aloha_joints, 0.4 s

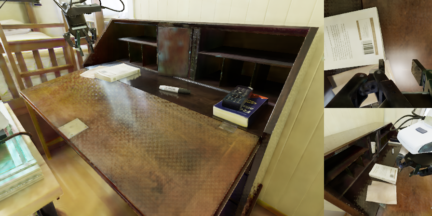R joints 19 -7 3 -150 -16 145 -51, 418 146 127, 11 -12 -99, -99 4 -12, 42. Camera 60 -659 287, 64 60 -48, 69 -72 1
[0.324, -0.129, 0.059, -2.611, -0.278, 2.532, -0.893, 0.50]

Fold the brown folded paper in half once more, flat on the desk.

[0.360, 0.056, 0.089, -2.569, -0.262, 2.712, -1.046, 0.50]
